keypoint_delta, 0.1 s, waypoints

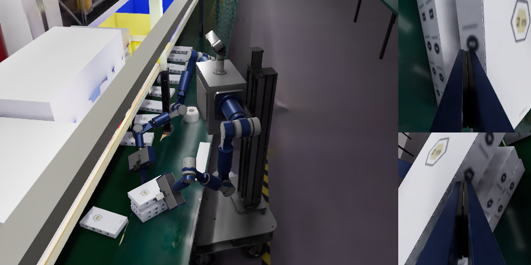R -268 1200 1307, 18 51 -84, -77 60 20, 0. L -188 1198 1205, -49 77 42, -42 -63 66, 0. Base. Camera 1305, 0 56 83, 100 0 0

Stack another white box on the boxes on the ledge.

R505527497505496500505497499 L508526499499500500499500500 B500500500
